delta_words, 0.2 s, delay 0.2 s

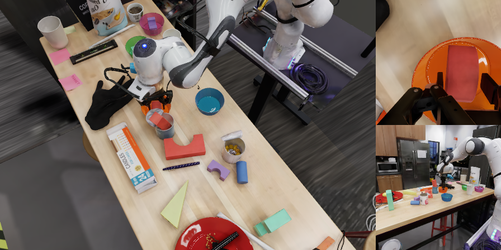R -127 941 559, 0 100 -1, 100 0 9, 52. Camera 976, 0 89 45, 100 0 0

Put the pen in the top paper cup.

R right 7 up 92 cw 4 close 25
